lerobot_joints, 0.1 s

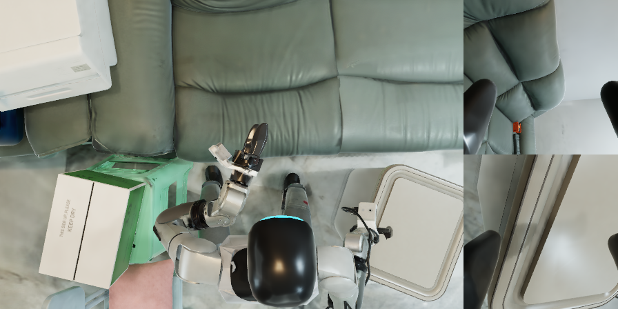R joints 23 -21 -12 -8 -7 56 -1, -6 -328 602, 3 -46 -89, 5 -89 46, 77. L joints -29 27 -55 -45 -76 -45 47, 275 24 935, 94 -32 -8, 1 -20 98, 77. Camera 250 31 1895, -4 5 -100, 3 -100 -6
{"right_j1.pos": 22.6, "right_j2.pos": -20.7, "right_j3.pos": -11.8, "right_j4.pos": -8.1, "right_j5.pos": -7.3, "right_j6.pos": 56.0, "right_j7.pos": -0.6, "right_grip.pos": 99, "left_j1.pos": -29.3, "left_j2.pos": 27.1, "left_j3.pos": -55.3, "left_j4.pos": -44.6, "left_j5.pos": -75.9, "left_j6.pos": -44.7, "left_j7.pos": 47.1, "left_grip.pos": 98}

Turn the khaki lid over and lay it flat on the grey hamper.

{"right_j1.pos": 22.8, "right_j2.pos": -20.7, "right_j3.pos": -12.1, "right_j4.pos": -8.4, "right_j5.pos": -7.3, "right_j6.pos": 56.7, "right_j7.pos": -0.3, "right_grip.pos": 100, "left_j1.pos": -29.3, "left_j2.pos": 27.1, "left_j3.pos": -55.3, "left_j4.pos": -44.6, "left_j5.pos": -75.9, "left_j6.pos": -44.7, "left_j7.pos": 47.1, "left_grip.pos": 100}
